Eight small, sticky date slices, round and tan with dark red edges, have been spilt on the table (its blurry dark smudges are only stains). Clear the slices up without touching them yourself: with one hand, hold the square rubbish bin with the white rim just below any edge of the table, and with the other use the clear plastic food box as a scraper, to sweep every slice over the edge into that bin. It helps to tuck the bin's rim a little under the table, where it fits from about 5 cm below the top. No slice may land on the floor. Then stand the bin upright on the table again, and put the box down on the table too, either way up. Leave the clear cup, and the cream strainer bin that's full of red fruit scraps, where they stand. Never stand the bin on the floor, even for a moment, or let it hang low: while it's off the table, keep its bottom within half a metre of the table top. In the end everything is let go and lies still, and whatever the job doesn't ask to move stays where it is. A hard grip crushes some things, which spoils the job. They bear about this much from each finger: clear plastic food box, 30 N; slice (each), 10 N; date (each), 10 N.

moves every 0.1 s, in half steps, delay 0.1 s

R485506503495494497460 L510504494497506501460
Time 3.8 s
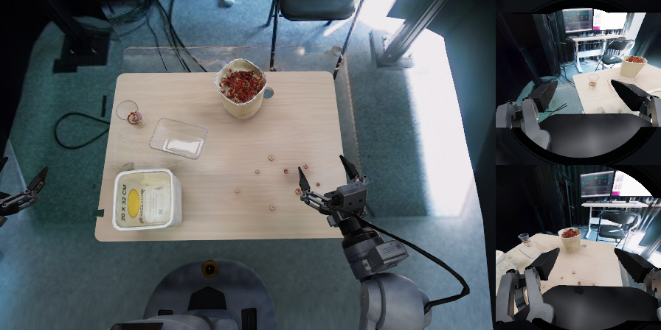C574 R545631293471529591595499530099e560647139 L378639293522525594597501477099e372651138

R469512507489488494460 L520508488496512503460
R448516509483480489460e595450534 L531512480494520503460e452448479
R435522511480474487476e616430550 L538516475492524503476e440434477
R432530509480472483488 L540522471488526505488
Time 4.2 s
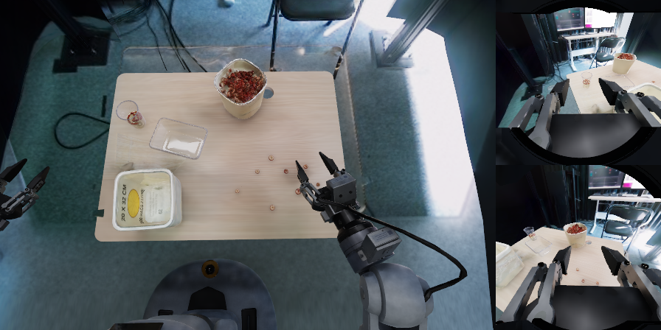C574 R537633295464539585592497540055e571641145 L384640290532528591594501467054e367646137

R434530510480474483495 L540522471488526505500
R433524512482476484500e608396586 L540518471492526507500
R433526512484476483500e598386597 L540518471493526505500e451442499
R434530510486476484500 L539520473492526507500e446436503
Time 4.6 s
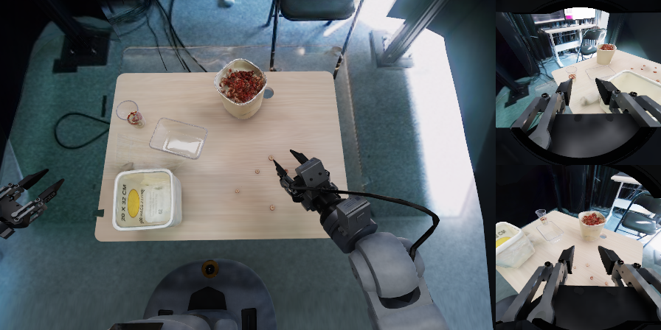C574 R523638298456554572583494556046e592624161 L393644285547535581586502449047e358637136

R435530509487476482500 L538522470492528507500
R436528510489478483500e558330623 L540518471492526507500
R436528510490480484500e530200658 L539518473492526507500
R442534508493480483500 L542518472494526508500e457456525
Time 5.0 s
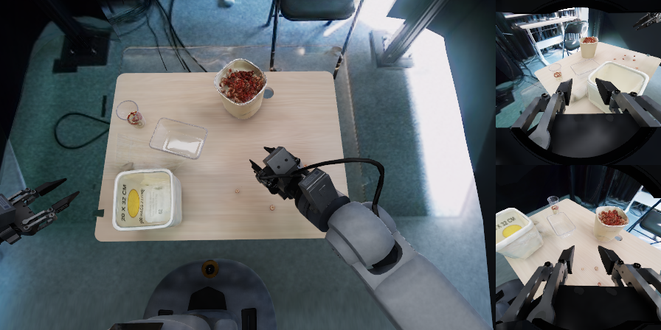C574 R507642300451563560572491569046e604596183 L402647279560542568574502433047e349627138

R444542504492480480500e452306648 L539520473494526508500e458454528
R437542503494480486500 L541520469494528508500
R432528509500480491500 L540518471494526508500
R434526510502480492500 L540520471493526510500
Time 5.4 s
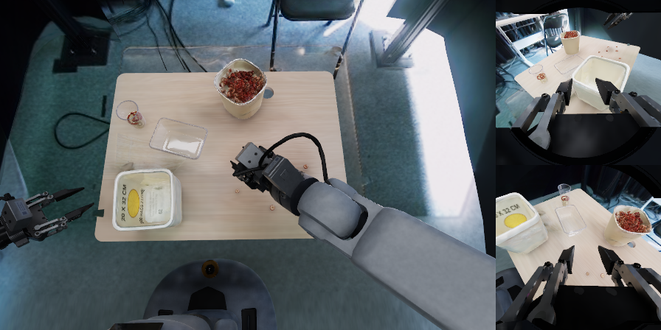C574 R494649301450570551560486579046e597559211 L411650274569548554560503420047e341620144

R434524510501480494500 L543520470494528511500
R435524511501480494500 L542518472497528510500
R435524511503480495500 L542518472497526510500
R433524512504480497500 L541518474497526510500
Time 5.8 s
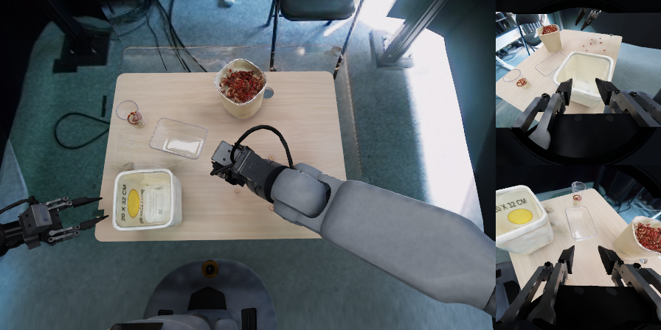C574 R481654303447572544548483586046e587553228 L420654268575555538543504410047e334613153

R433524512505480498500 L542516472497528510500
R438522510505480498500 L539514473498526508500
R448520509505482498500 L532512478499520506500
R459516510503486499500e475516534 L525510482497516505500
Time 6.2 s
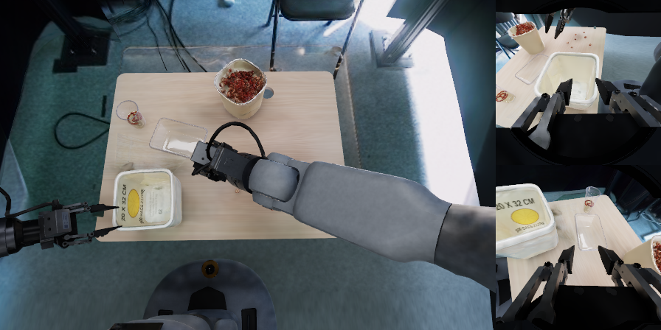C574 R468658304442572539535479591046e578553241 L428657262577560523526505403047e329605164

R477508506500492500500e491514518 L515506490498510504500
R481506506502494501500 L513504493501508503500
R479506505503494499500 L513506493501508503500
R478508504503494499500 L514504491500508504500
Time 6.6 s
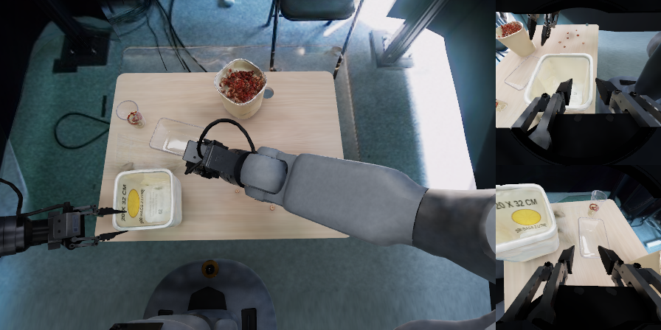C574 R462660305439571536529478593046e575555245 L431659260577562517518505402047e326600170

R481504506502494501500 L511502492499506502500
R486506504502494501500 L511502492499506502500
R486506504 L510504494499506502500
R485506503502496501500 L510502494501506503500
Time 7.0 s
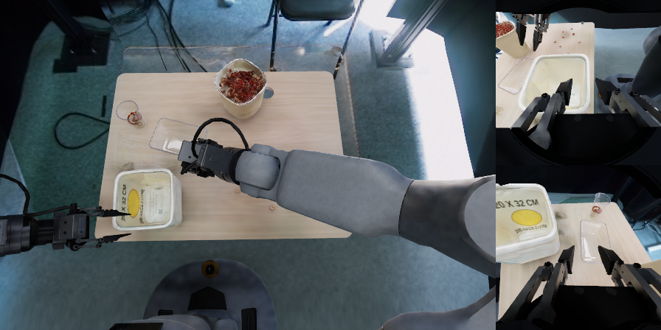C574 R459662305438571534525477594046e572556248 L434660259576564513513504401047e325596174

R485504503502494501500 L510502494
R492502503 L506500497
R496500503 L504500497
hold
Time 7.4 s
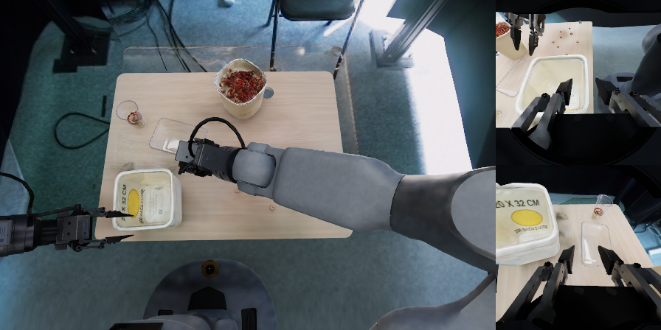C574 R457662305437570533523476594046e570556250 L435660258576564512512505401047e325594177

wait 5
L509512500
L515524501500502500500
L522536498
L520538501
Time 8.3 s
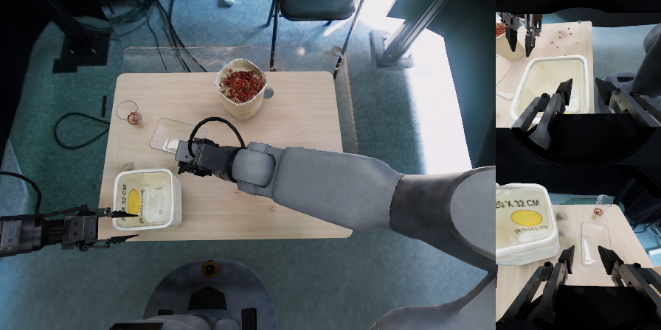C574 R457662305437570533523476594046e570556250 L438663258576564512511506401047e325590181

L517536498
L507522499
L507518499
L507516504
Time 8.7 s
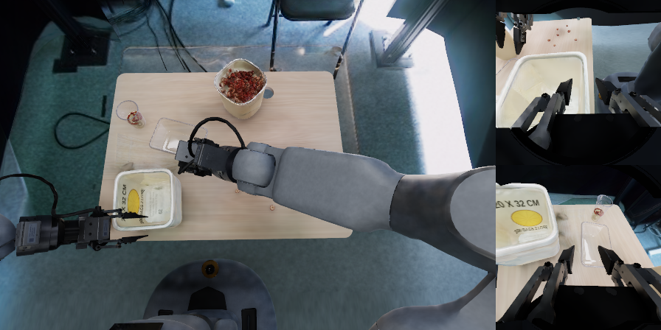C574 R457662305437570533523476594046e570556250 L441668258576564511510505401047e325583191

L507518499
L506516501
L506516501
L505516503
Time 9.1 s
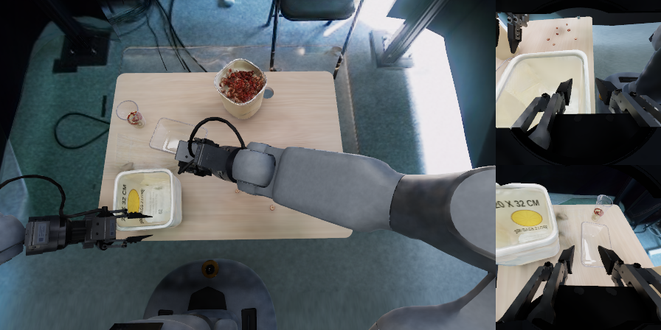C574 R457662305437570533523476594046e570556250 L443671258576564511510505401047e326580196

L505514503
L503510504
L501504503
hold
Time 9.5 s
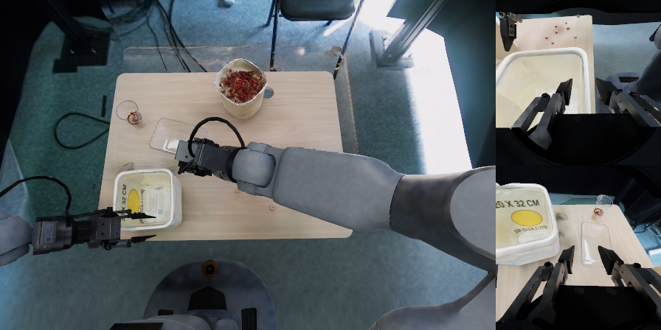C574 R457662305437570533523476594046e570556250 L444673258576564511510505401047e327578200

hold
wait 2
L499502502500500500460
L499502502500500500460
L499500502500500500464
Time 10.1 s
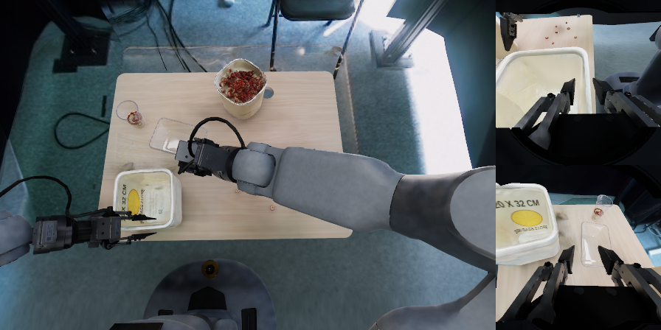C574 R457662305437570533523476594046e570556250 L444673258576564511510505401026e327578200

L500498500500500500484
L500500500500500500492
L500500500500500500492
L500500500500500500492
R494512503 L494480490500502500492
R487522507 L490458481
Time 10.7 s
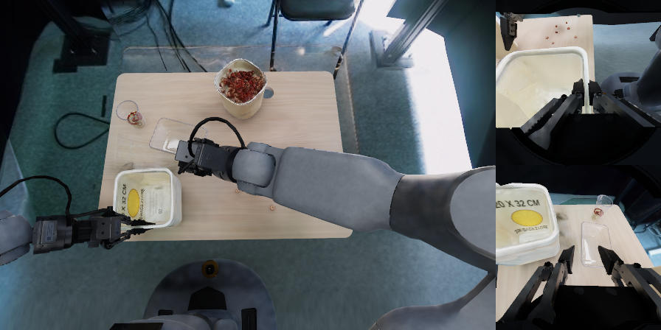C574 R456663306437570533523476594046e570557250 L443673258576565511510504401009e326580198

R478538511 L486462463501508498492
R473546517 L480478447503514499492
R472552519 L473494440501514498492
R473552522 L474494441501514498492
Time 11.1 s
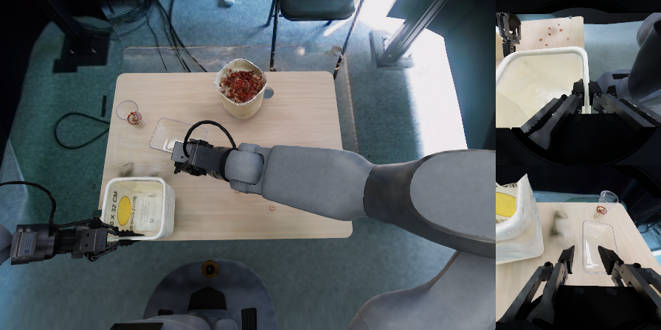C574 R452670308437570533522476595046e565561256 L439668249576565505503504400009e325590181

R473552522 L471494444501510498492
R472552519 L471494444501508498492
R485532512 L485496465
R486528513 L489496469503504499492
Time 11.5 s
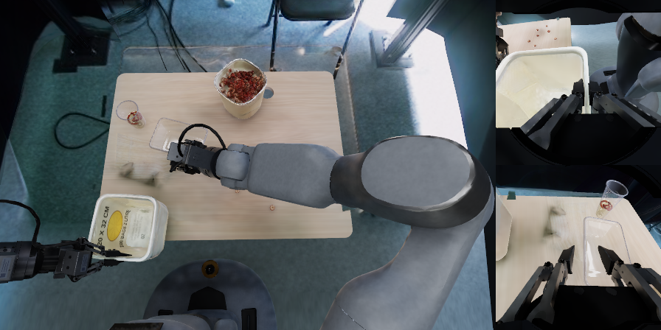C574 R446680311437570532522476595046e558569262 L433668238577564500497504400009e330606160

R484528517 L484498462
R483532511 L485498460500504500492
R491518509 L493498478
R494514508 L496498482
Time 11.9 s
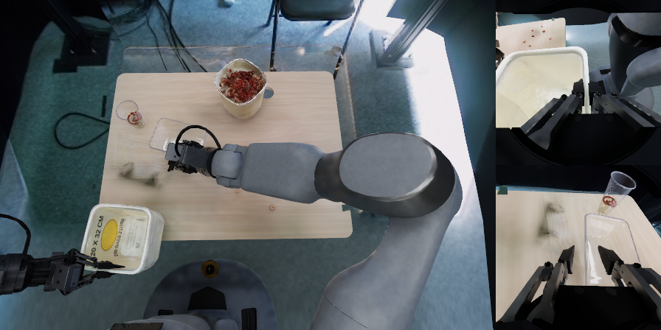C574 R443685313437570533522476595046e554573265 L430668232576564498494504400009e334610150

R491514509e495520504 L493500478
R492516507 L493500478
R495514506500502500500 L495498484e505484482
R495512506 L497498485e500478487
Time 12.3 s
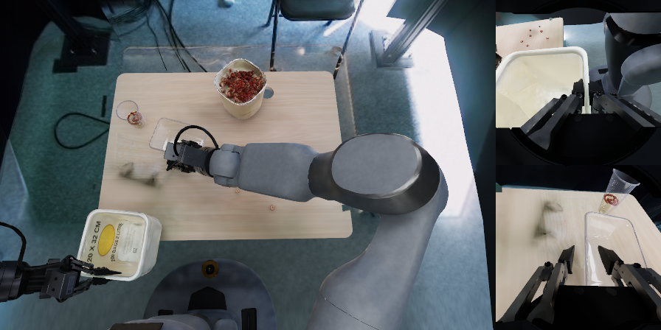C574 R442688314437570533523476594046e552576266 L428668228576565498494505400009e337611145

R494512503 L497498485
R495510504 L497498485
R495510504 L497500485501502498492
R497506505 L498500490e499488497
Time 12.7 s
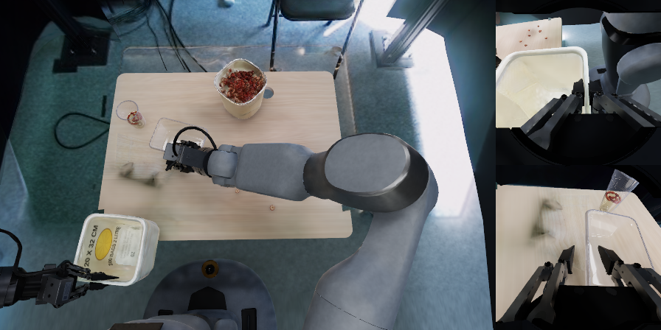C574 R440690315437570533523476594046e551578267 L427667226576564498494505400009e338608142

Le494486503
hold
hold
hold
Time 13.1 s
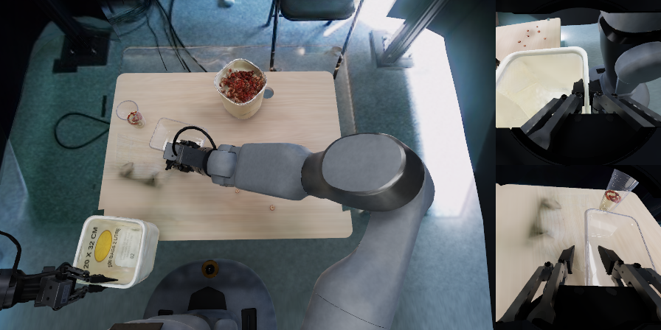C574 R440691315437570533523476594046e550578267 L427668225577564498493505400009e338607141

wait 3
R500500500500500500460
R500500500500500500460
R500500500500500500471
R500500500500500500490
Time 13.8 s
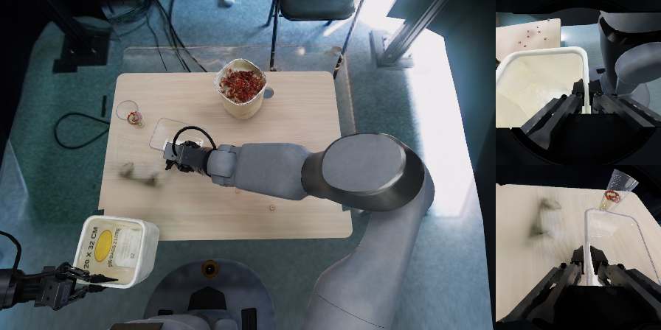C574 R440691315437570533523476594012e550578267 L427668225577564498493505400009e338607141

hold
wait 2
R500492500
R500486500
R500464500
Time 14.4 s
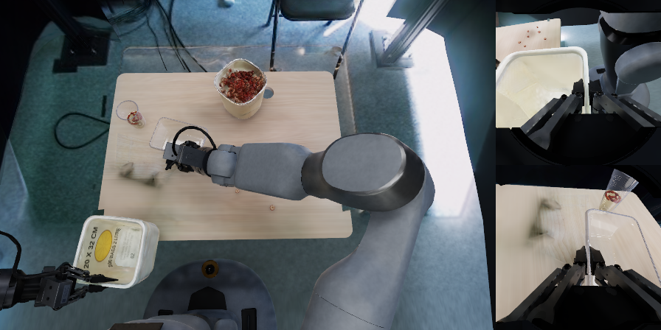C574 R440690315437570533523476594008e551578267 L427668225577564498493505400009e338607141

R501448498
R498460499
R498484499
R502500496
